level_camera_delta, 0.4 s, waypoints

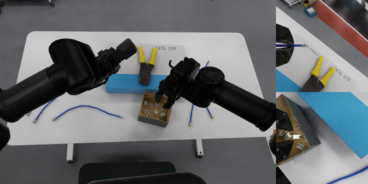R 149 794 289, -12 99 -12, 72 0 -69, 22. L -47 674 459, 17 66 73, 64 50 -59, 4. Camera 862, 6 92 40, 100 -6 0

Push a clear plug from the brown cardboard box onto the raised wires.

R496542492500499500499 L500500500500500500496
